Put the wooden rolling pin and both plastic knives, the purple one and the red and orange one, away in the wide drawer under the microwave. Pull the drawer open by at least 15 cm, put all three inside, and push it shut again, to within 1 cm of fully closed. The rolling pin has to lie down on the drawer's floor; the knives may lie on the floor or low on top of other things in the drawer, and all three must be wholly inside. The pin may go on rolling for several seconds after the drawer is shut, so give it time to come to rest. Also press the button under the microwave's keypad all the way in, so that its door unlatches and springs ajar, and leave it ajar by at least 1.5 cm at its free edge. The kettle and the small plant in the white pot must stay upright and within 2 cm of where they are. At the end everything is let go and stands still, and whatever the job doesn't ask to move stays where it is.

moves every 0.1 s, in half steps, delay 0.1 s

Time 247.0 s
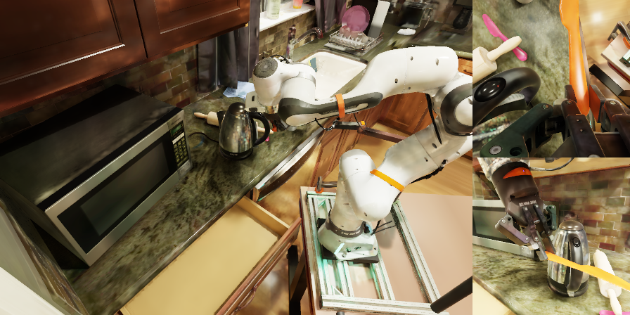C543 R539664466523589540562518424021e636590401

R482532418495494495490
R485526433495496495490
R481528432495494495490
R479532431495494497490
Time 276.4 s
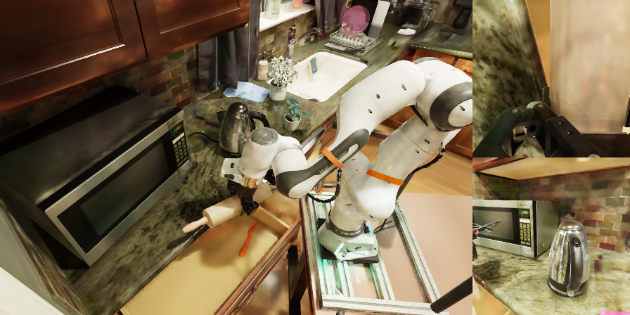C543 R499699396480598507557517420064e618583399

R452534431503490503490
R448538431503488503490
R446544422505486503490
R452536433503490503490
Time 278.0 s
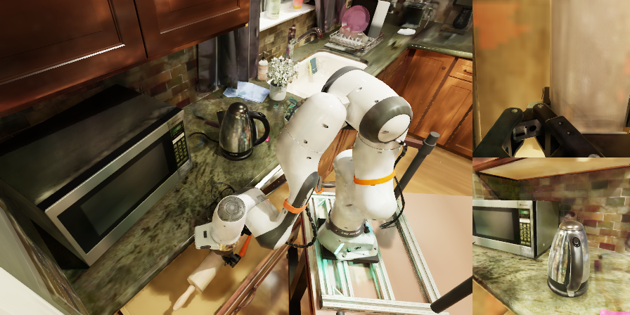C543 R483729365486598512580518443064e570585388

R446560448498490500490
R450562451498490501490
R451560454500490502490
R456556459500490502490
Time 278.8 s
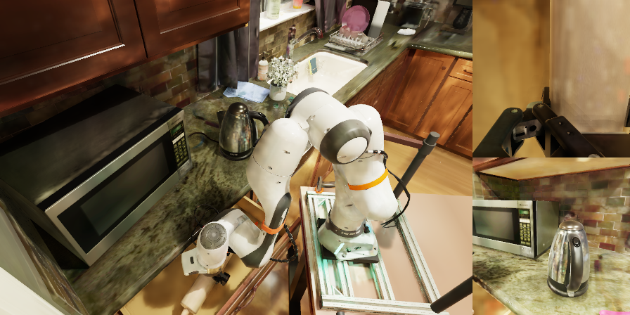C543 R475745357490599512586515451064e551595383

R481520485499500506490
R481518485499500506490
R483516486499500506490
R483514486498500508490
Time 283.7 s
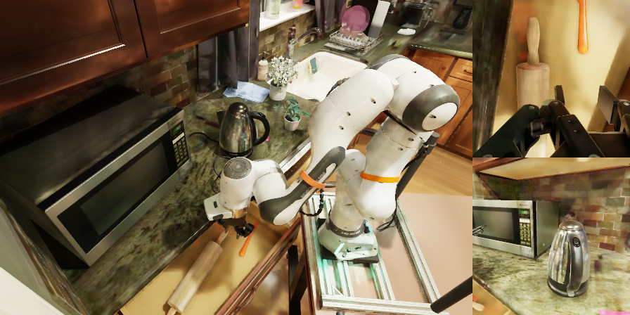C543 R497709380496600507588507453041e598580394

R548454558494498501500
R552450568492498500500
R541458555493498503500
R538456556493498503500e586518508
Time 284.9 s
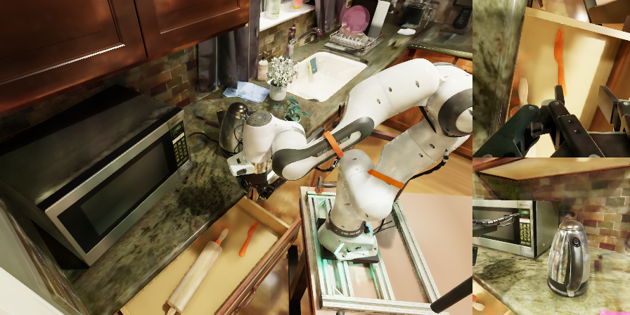C543 R516695406502600501588499452041e627586397

R538464568499498506500
R545462578
R535468563499500506500
R538466566498500508500
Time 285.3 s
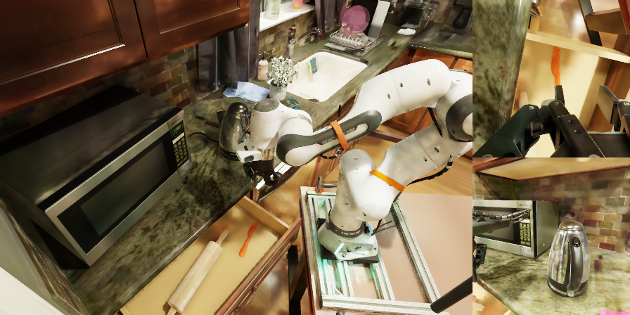C543 R522691415502600500588498452041e634589396

R539466569498500508500
R545466580500500508500
R536470566500500508500
R538470568500500508500
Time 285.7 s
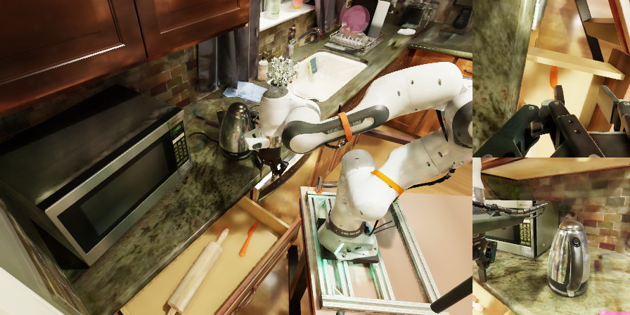C543 R528687425501600499587499451041e640592393

R539470571500500508500
R545470582500500508500
R534472567501500506500
R535470572501500506500
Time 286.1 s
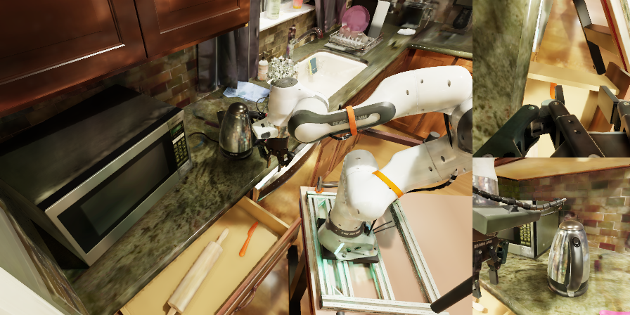C543 R535684434500600499586500450041e645596391

R536466576503500507500e527520498
R541464590502502509500e525520498
R532468575500502508500
R533468578500502508500
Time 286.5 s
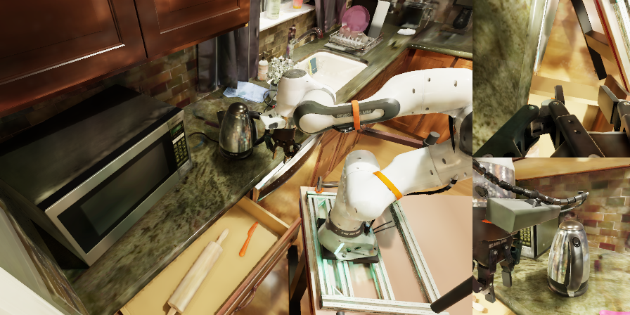C543 R541682443498600499586501449041e648598389

R536468582501500506500
R542466592503500507500
R533470578
R532474581
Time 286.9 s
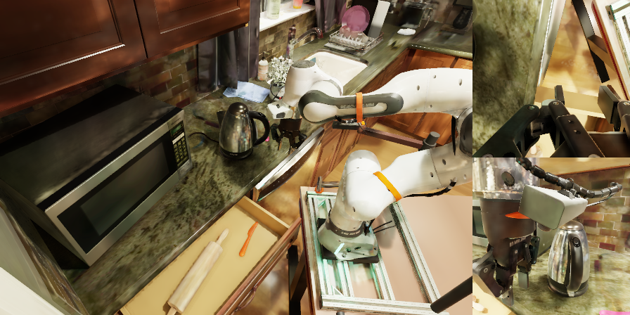C543 R546679453496600499585503448041e650599388

R533476588501500504500
R536476601
R529480587
R523486594
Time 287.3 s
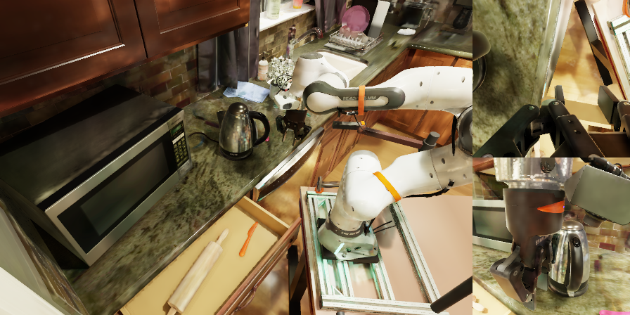C543 R551676462493600499585506448041e650599388

R517492603502498500500
R516496617
R509498601504496499500
R490506604504492499500
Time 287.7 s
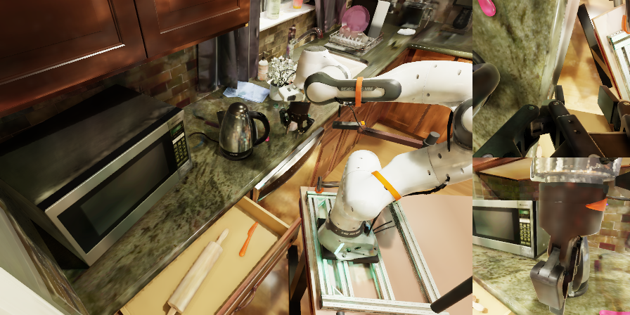C543 R556676472492600498585506448041e647597391

R475514609506490499500
R466520619507488497500
R472518604505490497500
R466522603505488495500
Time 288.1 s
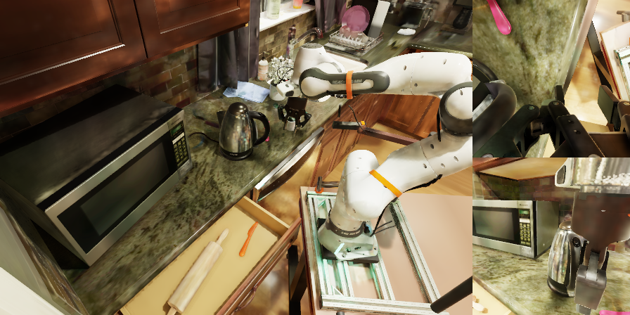C543 R554678483492600498587506452041e641593398

R457528605507486496500
R446534609507484496500
R454526592505488497500
R450528591505488495500
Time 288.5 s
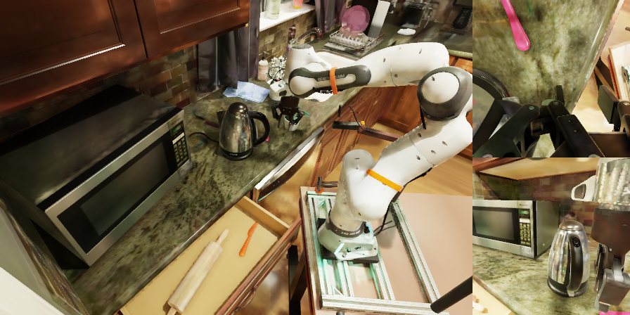C543 R549683493495600498591504458041e631588406

R445530594505486495500
R442534597507484496500
R452528590509488496500e372480540
R459524587510488494500
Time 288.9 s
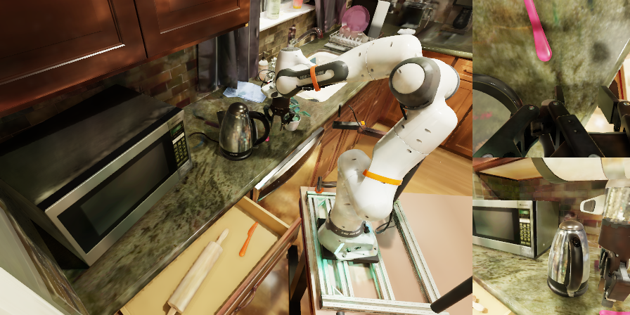C543 R543689500496600496594502465041e617585414

R465518580510490494500
R468514577511490496500
R473506574514492495500
R478500569515494495500
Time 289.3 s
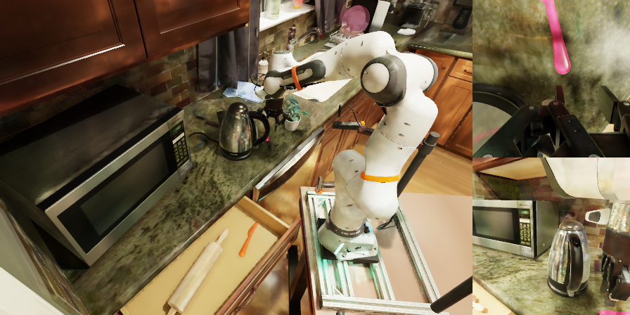C543 R537695505496600493595501470041e601583416

R484494568516494491500e323508449
R490492568519494490500e351514459
R493494564517494490500
R495498556514496491500
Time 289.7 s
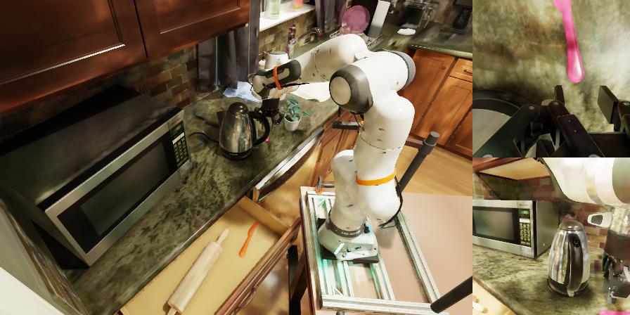C543 R534696508497600494596501473041e583583412

R492496554512496494500
R493492546511496496500
R492488541511496498500e472508504
R494484536508498500500
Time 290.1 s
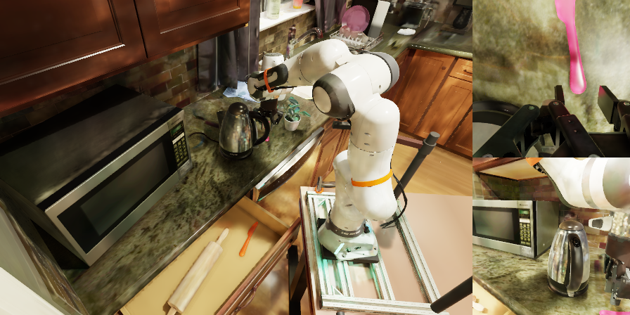C543 R534698511500600496597499474041e574585411

R492482533508498502500
R494480534508498502500
R493480531508498502500
R494484527508500502500
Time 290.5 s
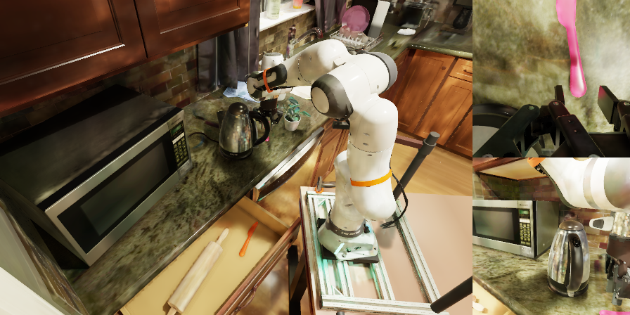C543 R534698513500600497597499475041e573585411

R494492519
R495498511
R499502506
hold
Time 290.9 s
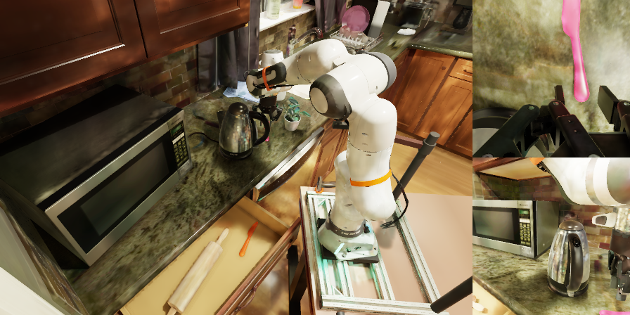C543 R533696515500600499597500475041e572585411

hold
hold
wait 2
R507526504493498503500
R513546507489498504500
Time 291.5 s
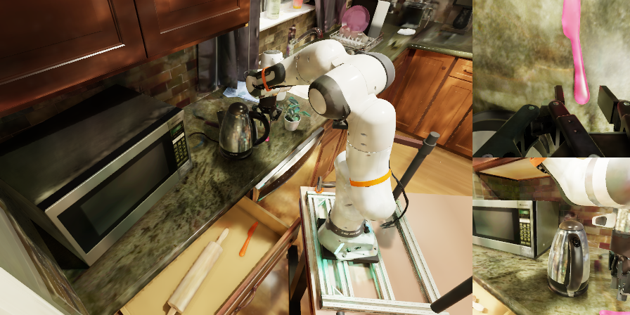C543 R533696516500600500597500475041e571586411

R520558513485498501500
R520546513488498497500e464522533
R510540509491498496500e477518529
R502530500493498496500
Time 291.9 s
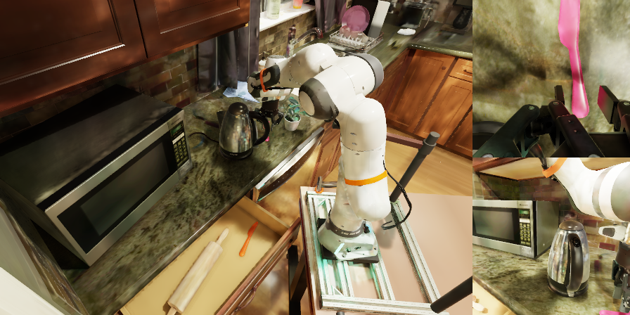C543 R536704518497600495597502475041e566589415

R498524500
R498520500
R498518501e503504515
R499516504e507502514
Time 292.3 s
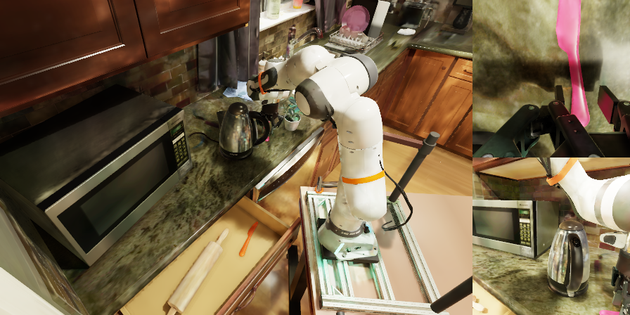C543 R536709517498600493597500476041e564590418

R499512504
R501506502
R501502502
R500502500
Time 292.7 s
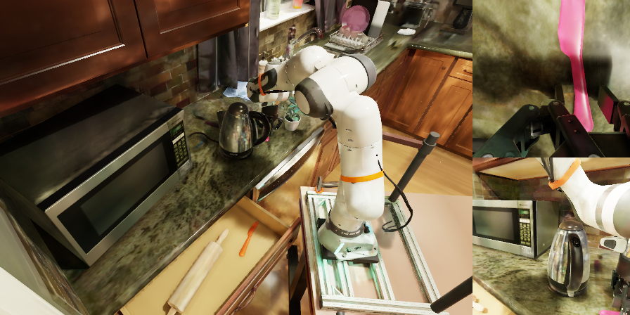C543 R536711518497600492597501475041e565591420

R502504500e517496508
R502506500e516496510
R504506499
R505506495
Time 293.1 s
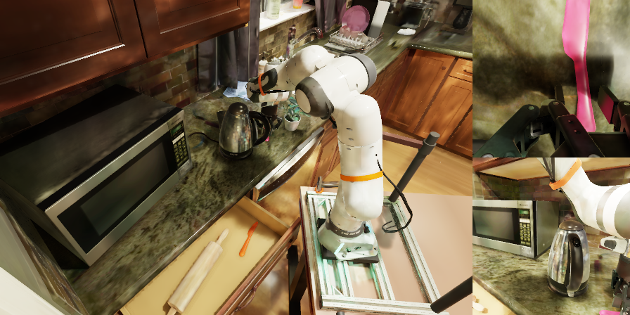C543 R535712518497600493597501476041e565591421

R506506493
R506506493
R506506493
R506506491
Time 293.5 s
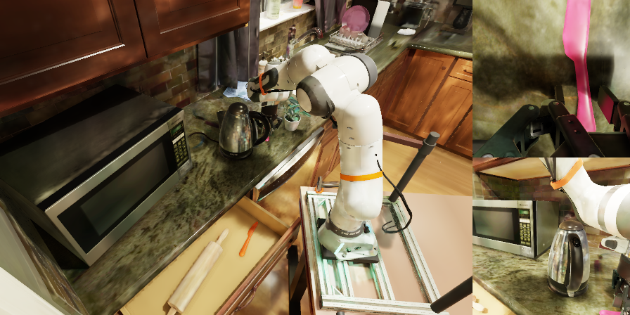C543 R535712519496600492597502477041e566591421

R506506491
R506506491
R506500491
R506496491
R506496491501502496460
R506496491501502496460
R506492491501502496462e519490496
R507494487501502496472
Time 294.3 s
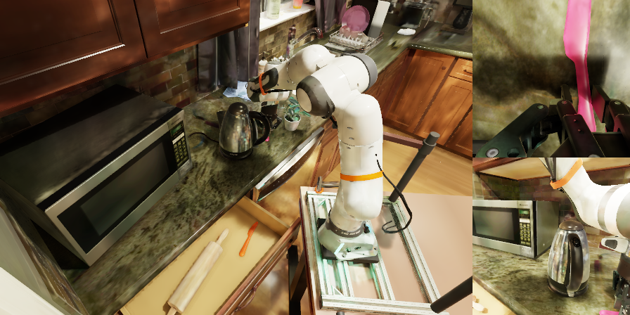C543 R535711519497600493597501477023e566591421

R507494487501502496481
R505494487500502498487
R505494487500502498487
R505494487500502498486
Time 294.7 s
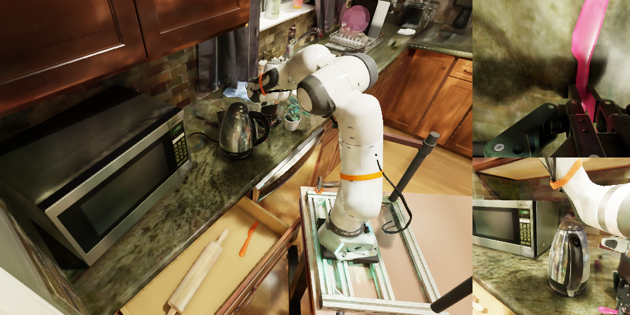C543 R535711519498600493597501477013e567590421

R505494487
R503494486
R503494488
R502494492
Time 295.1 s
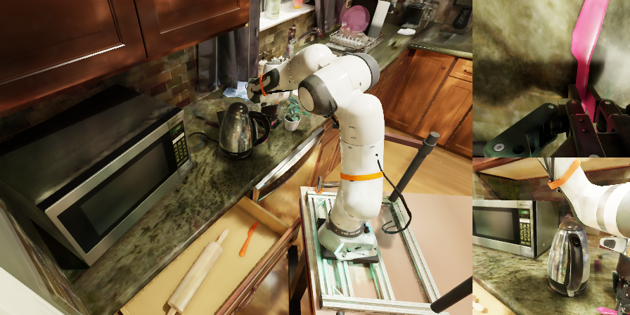C543 R536711518499600494597499476013e567590421

R501496496
hold
hold
hold
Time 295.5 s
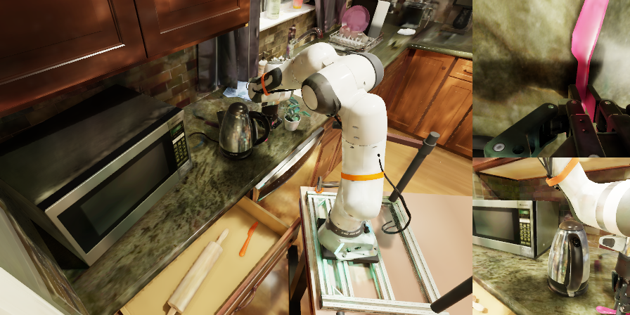C543 R536710517498600493597500476013e569589420

R500502502
R500502502
R500502502
R501502504
R501502504
R501502504
R501502504
R501502504
R501502504
R501502504
R501502504
R500502502
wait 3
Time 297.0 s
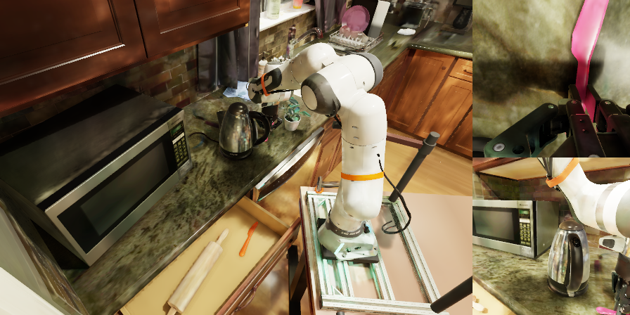C543 R536711517498600493597500476013e570589420

hold
R504478484497500503490
R510460465496498507490
R520448439493496511490
R529438412490496516490
R534438389485496521490
R539444376482496523490
